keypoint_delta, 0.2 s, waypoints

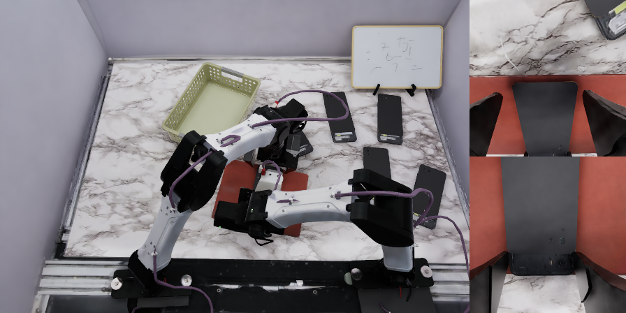R 51 913 320, 13 79 60, 98 0 -21, 75. L 82 906 475, 6 97 25, 98 -1 -21, 92. Camera 940, -2 87 49, 100 2 0

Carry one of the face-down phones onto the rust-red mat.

R500503500510498499483501505 L500510501502500502502501501
